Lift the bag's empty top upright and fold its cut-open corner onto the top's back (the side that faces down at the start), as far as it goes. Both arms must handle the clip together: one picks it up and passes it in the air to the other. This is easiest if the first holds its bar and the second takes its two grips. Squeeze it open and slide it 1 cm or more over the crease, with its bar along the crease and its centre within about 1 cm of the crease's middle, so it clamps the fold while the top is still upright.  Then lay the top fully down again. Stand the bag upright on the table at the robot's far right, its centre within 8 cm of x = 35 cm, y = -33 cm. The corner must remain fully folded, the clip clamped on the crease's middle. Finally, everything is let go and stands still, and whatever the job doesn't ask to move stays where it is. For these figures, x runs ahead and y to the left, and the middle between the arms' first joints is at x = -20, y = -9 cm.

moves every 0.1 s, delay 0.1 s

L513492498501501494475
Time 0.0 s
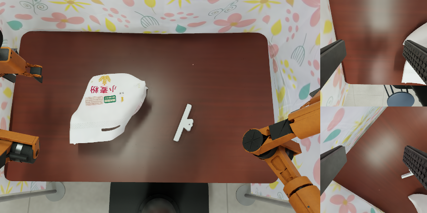C576 R604699296500600502427501432072e563673267 L402710319499600502600501500074e398684268

R498501499 L525484498501501489475
R498501500 L530481498502501487460
L531480498502502487477
L531480498502502487464
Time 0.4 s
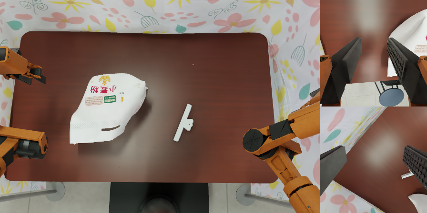C576 R604699296500600502427501432072e563673267 L413704317517598503599483498023e404683269

L530480498502501487478
L517488500501501493490
L505496502
hold
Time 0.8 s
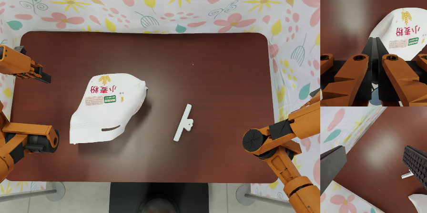C576 R604699296500600502427501432072e563673267 L421699316529596504596472497000e410682271

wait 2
L501502500500501500500e499501499
L507508498500505498500e500505494
L515514496501509495500e500511489
L522521492501513492500e500516482
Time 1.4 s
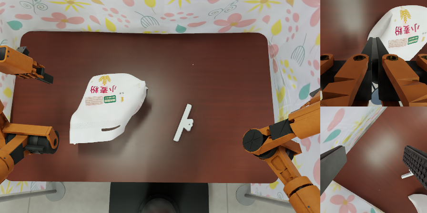C576 R604699296500600502427501432072e563673267 L424701316532595502594469490000e410684268

L529527487502516489500e500520477
L537531482503518486500e500524470
L543532476503520483500e499525465
L548531470504520480500e499526460
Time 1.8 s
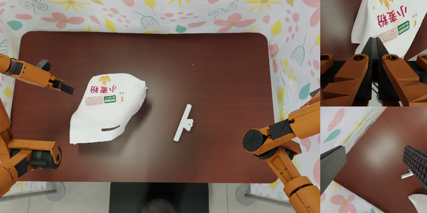C576 R604699296500600502427501432072e563673267 L439713308550586495579452463000e410693256

L553527464505519477500e499526454
L555522459506517473500e499525449
L556514455506515470500e500523444
L553505454507510469500e500520440
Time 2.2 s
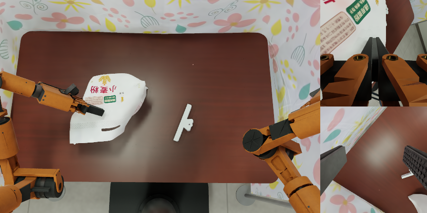C576 R604699296500600502427501432072e563673267 L462722291577562485543432441000e409703235

L547495457508504468500e499516437
L541488460508499467500e499512432
L532482466507494467500e499506432
L521478474506488469500e499501431
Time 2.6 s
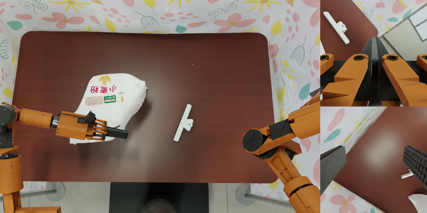C576 R604699296500600502427501432072e563673267 L480717275598519490507429430000e408708208

L509478482505483473500e500496431
L496482490503478477500e500491432
L485488498501475481500e499486436
L475496501498473484500e499482437
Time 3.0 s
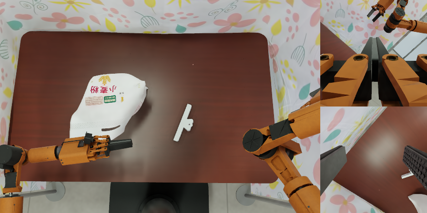C576 R604699296500600502427501432072e563673267 L479709271596483521504432427000e408704180

L466504502496472489500e500478441
L460513501494471493500e500475444
L456520499492472497500e500474450
L456526496491476500500e500474458
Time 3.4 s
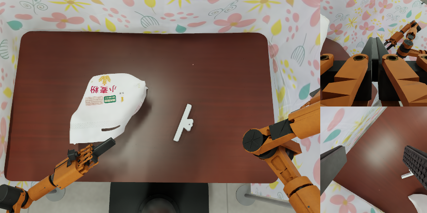C576 R604699296500600502427501432072e563673267 L463713272577477560526426438000e407695157

L456529493491478502500e499475463
L459529490490480503500e499476468
L465528488490484503500e500478473
L472524488492488503500e500483480
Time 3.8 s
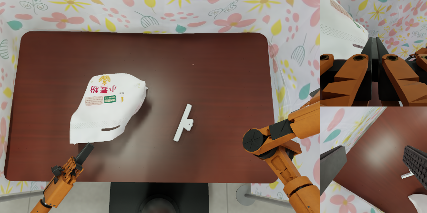C576 R604699296500600502427501432072e563673267 L446724269556489582545421458000e407686143

L479517490494491502500e500488487
L488510493496495501500e500492492
L497504498e499498498
hold
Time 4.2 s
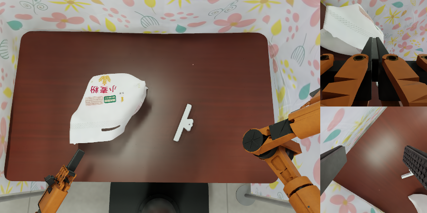C576 R604699296500600502427501432072e563673267 L440729266549495587550420467000e407681138

hold
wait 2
L499506500501500501500e503504504
L498521500504498504500e512512513
L498534501506496506500e522519523
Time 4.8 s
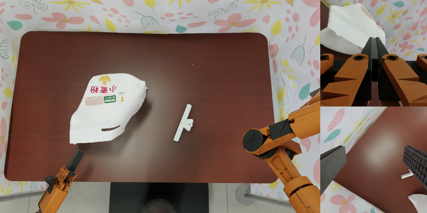C576 R604699296500600502427501432072e563673267 L439734266549494587553423465000e409684141

L502536501506495506500e526521528
L505529502506495504500e524518527
L505517503504497501500e516512520
L502505502e507505508
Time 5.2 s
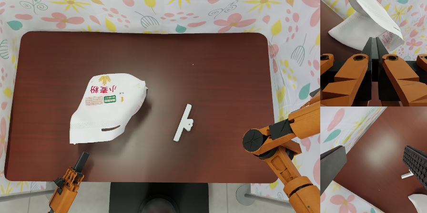C576 R604699296500600502427501432072e563673267 L440746266543490590560429463000e417690150

hold
hold
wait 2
R500500502500498499500e500501499
R499500509502492496500e500504497
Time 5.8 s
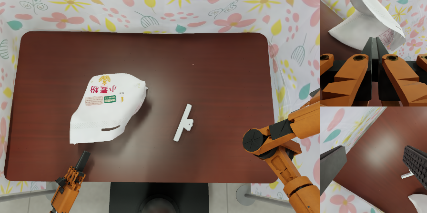C576 R604699296500600502428501431072e563674266 L440746267543490590560429463000e418691151

R497500520503484493500e500508493
R493501529504477490500e501511491
R485503535505470488500e501514487
R475506538504465487500e501516485
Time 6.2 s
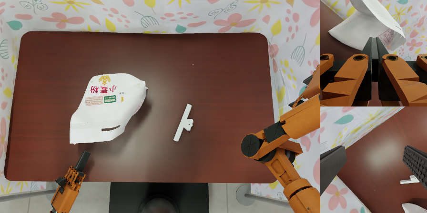C576 R600699308512599510456515412072e563678262 L440746267543490590560429463000e418691151

R462511540503461486500e502518483
R449517536502459487500e503519481
R436526528500456488500e504520479
R428536516498456490500e505520478
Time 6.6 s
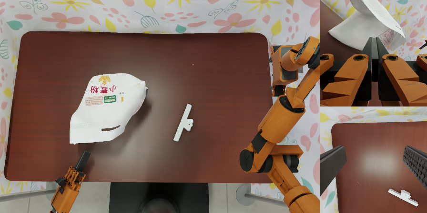C576 R579706324521595524519520404072e564685255 L440746267543490590560429463000e418691151

R423545503496457492500e506519478
R423552489494459494500e506518478
R427555477492462495500e506516479
R436555467491467497500e506514481
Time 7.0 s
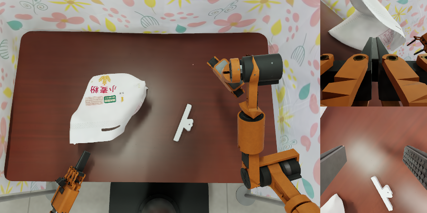C576 R547726322514595527573509432072e566693246 L440746267543490590560429463000e418691151

R447550462491472498500e506512483
R460543463492478499500e505510485
R472533470494484499500e504507489
R485519482497491499500e502504494
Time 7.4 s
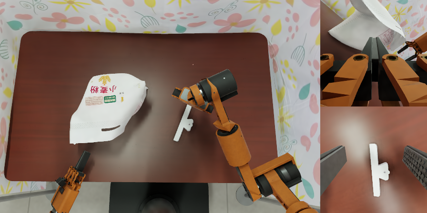C576 R528745308508598519591501460072e567697240 L440746267543490590560429463000e418691151

R494507494499497500500e501501498
R499502499
hold
hold
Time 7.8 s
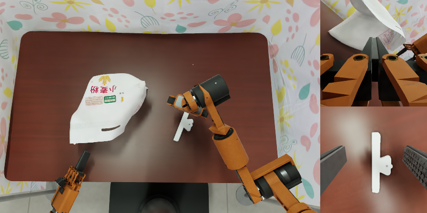C576 R527747306508598519593500463072e568698239 L440746267543490590560429463000e418691152

hold
R501506500500500500481 L503499506
R502511502500500500481 L505499511
R502514502500500500487 L506499513
R502512501 L506498512e491502501
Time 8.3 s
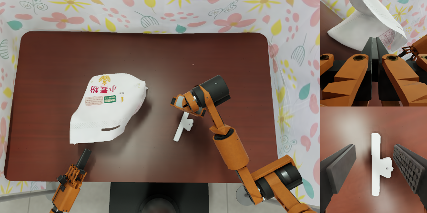C576 R527750307507598519593500462050e569698239 L442746270543490590560429463000e418692152

R502512501500500500483e510501504 L505498511e488502500
R502513502500500500482e511501506 L506498512
R503514503500500500488 L505499512
R502512502 L505498511
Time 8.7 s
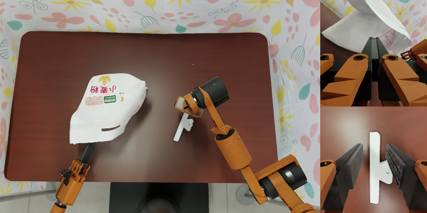C576 R528756308507598519593500463031e572699239 L444745275543490590560429463000e416693154

R501511500 L506498512e491503503
R500510500 L506499513e489504504
R500510500 L506498512
R500509500e506500504 L504498511
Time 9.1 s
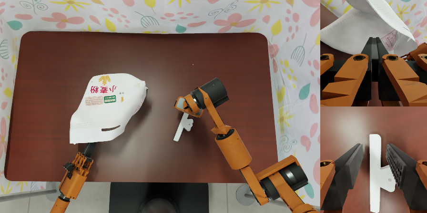C576 R528760308507598519593501463032e573699238 L447744280543490590560429463000e414694155

R500507499e507500505 L504494507500500501500
R501506500 L503489506501500502500
R501506501 L502487505e490498495
R500504500 L501492503e488499496
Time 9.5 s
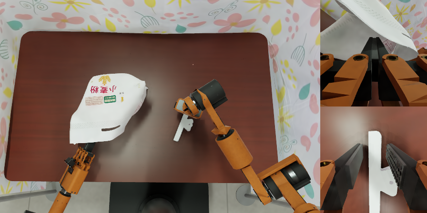C576 R528763308507598519593501463032e575700239 L449740283544489589561431462000e414694155

R500502500 L499492500501500501500
L498488499
R500502500 L498486498501500502500
L498487498
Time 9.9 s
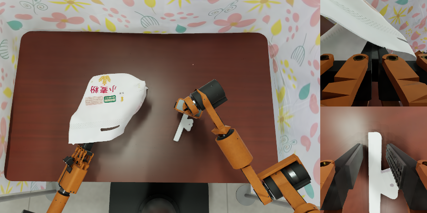C576 R529764308507598519593501463032e575700239 L448735283543489589563432461000e412693152

R500502499e505499505 L499487497501499502500
Re505499506 L500492498
R501500501500499499479 L499492500501500501500e489498496
R500500501500500500479 L497488501502500502500e486497495
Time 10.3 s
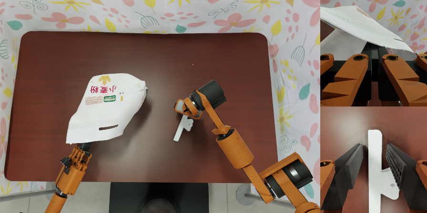C576 R529764307507598519593500463026e577700239 L448731282543489589564434460000e411691149

R500500500500500500487 L496486501502500503500
R501501500500500500495 L497486501502499503500
R500501500500500500495 L497487501502499503500
R500500500500500500495 L497488503502500504500
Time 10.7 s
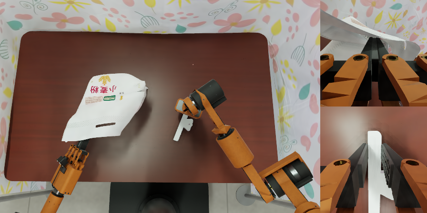C576 R529764308507598519593500463017e577700240 L446725283543488590567438460000e408690148

R500500500500500500505 L496488505502499504500
L496488504503499504500
Re504499505 L496488504503499504500e492499499
Re505499506 L496488505503499504500e491499499
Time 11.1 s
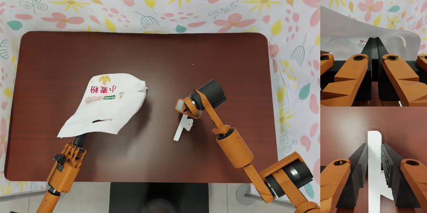C576 R528764308507598519593501463017e577700240 L444720285543487589572445457000e406689147

L496488506503500504500
L496490508503500504500
L495491509503499504500
L495490510503499505500
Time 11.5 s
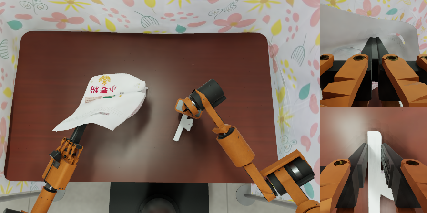C576 R528764308507598519593500463017e578699241 L443716288543485589575450456000e404689148

L495490509502499505500
R500496500 L496492510503499504500
R500492500 L496494512503499504500
R500491500 L495494512503500504500
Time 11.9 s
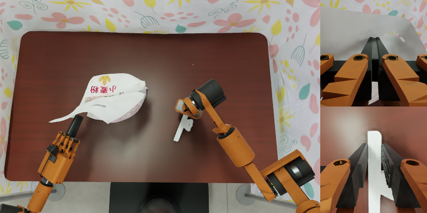C576 R529763307507598518593500463017e578699241 L441712292542484589578457455000e403691150

R500490500 L495494512503500504500
R500491500 L496494511503499504500
R500489500e503497508 L496495512503499504500
R500488500e503496509 L495497513502499504500e492506510
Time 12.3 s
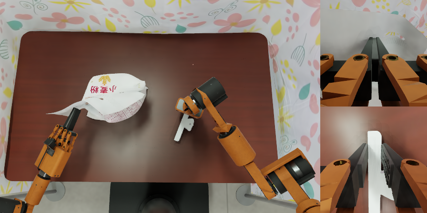C576 R528759307507598518593500463017e578699243 L439710297543483589581464454000e401693154

R501487501 L495497514503499504500e491506511
R500487501 L496497514503500504500
R500489501 L497498512502500503500
R500494500 L497499511502499503500
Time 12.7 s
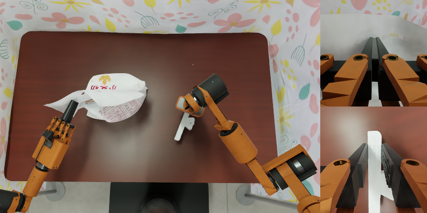C576 R529754307508598519593500463017e579698245 L438709303543482588583470453000e399696158

L496499512502499504500
L496499514502499504500
L498500509
L498500509502500502500
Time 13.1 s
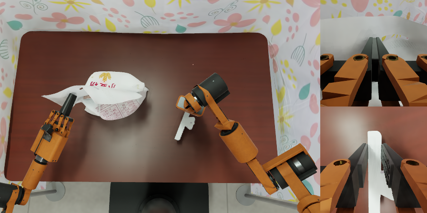C576 R529754307508598519593500463017e579697245 L437708307543481588585475453000e398698162

L497500511502500503500
L496500512502499503500
Re503498505 L497500510502499502500
Re504498505 L498500509502500502500
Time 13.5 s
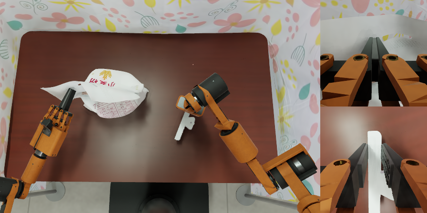C576 R528753307507598518593500463017e579697246 L435709312543480588586480453000e398700166

L498499508501500502500
L498500507501499502500
L498500507
L498499507501500502500e495502507
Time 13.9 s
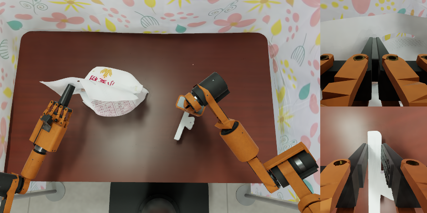C576 R529753307507598519593500463017e579697246 L435709315543480588587483454000e398701169

L498500506
L499500504
L499500504501500501500
L499500504
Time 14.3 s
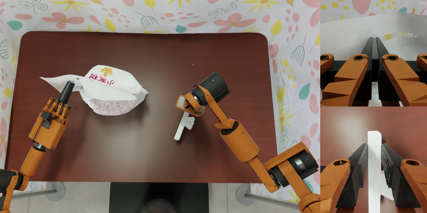C576 R529753307507598518593500463017e579697246 L434709317544480588587486453000e397701171

L499500504501500501500
L499500504
L499500504501499501500
L499500503
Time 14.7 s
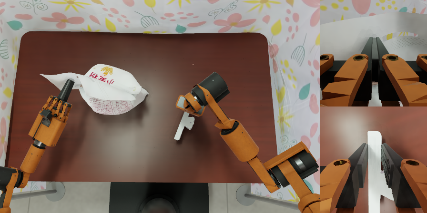C576 R529753307507598518593500463017e580697247 L434709318544479587587487453000e397702173

Re503498505 L499500502
Re503498505 L499500502
L499500503500500501500
L499500503
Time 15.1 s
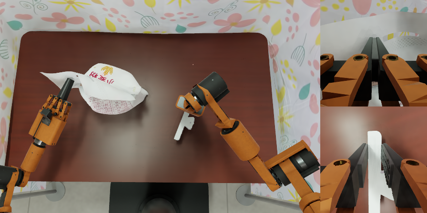C576 R529753307507598519593500463017e580697247 L434709319544479588588488453000e397702173

L499500502
L499500502501500501500
L499500503
L499500503
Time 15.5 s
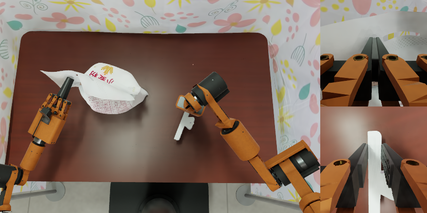C576 R529753307507598518593500463017e580697247 L433709320544479587588489453000e397703174

L499500502
L499500503500500501500
L500501502
hold
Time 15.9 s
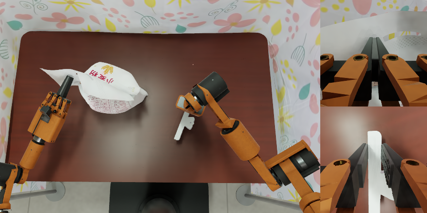C576 R529753307507598518593500463017e580696248 L433709321544479587588490453000e397703175

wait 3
R499500499499502500500 L498497495501499500500
R498499498498504501500 L497493490503499501500
R498499498498505501500 L497493489
R498499498498506501500 L497492489502499500500
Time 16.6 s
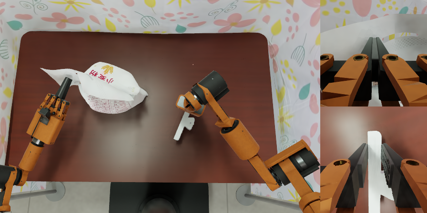C576 R528753307507598516591500459017e579696248 L432707319543478587588493454000e398702173

R497498497498505501500 L497492488503499500500
R497498497498505501500 L497493488502499501500
R498499498499505501500 L497494490502499501500
R498499498499505501500 L501493491502499501500
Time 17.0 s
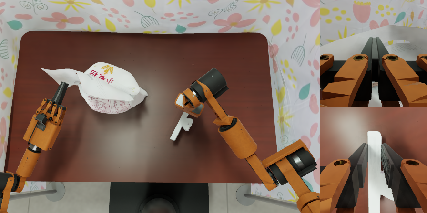C576 R528753306507599514588501452017e578696248 L431703314542475587589495455000e400701169

R498499497498505502500 L505491491502499500500
R497499497498506502500 L507490490503499500500
R497499497498506501500 L507491491503499501500
R497498496498505501500e499497505 L506491491
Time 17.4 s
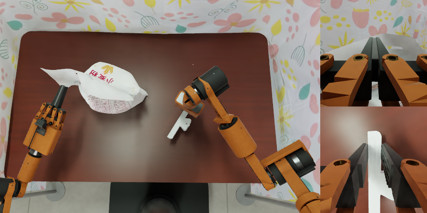C576 R527752305506599511584501445017e577695248 L433700310541472587590497457000e403700165

R497498497498506501500e501497506 L506491491502499501500
R498499499498504501500 L505494493
R498499498498504501500 L507494494502499500500
R498498497498505501500 L509493494503499500500
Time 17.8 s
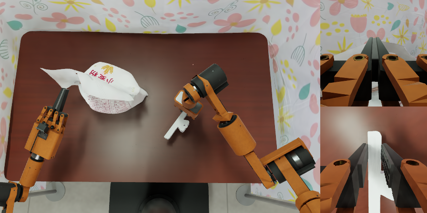C576 R526752304505600508580501439017e576695249 L435697307540470587591500458000e406698162

R497498497498505501500 L509492493e502497495
R497499497498506501500 L509492493502499501500e500497493
R497499497498506502500 L510493493502499501500
R497498497498506502500 L510493493502499500500
